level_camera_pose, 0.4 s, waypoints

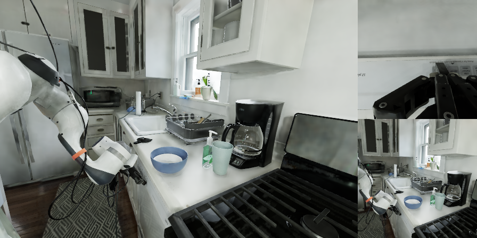R -173 529 723, 52 80 30, -48 -1 88, 0. Camera 365, 1 21 98, 100 -4 0
R457632431552580530452499588000

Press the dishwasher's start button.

R458633431552580529451500587000
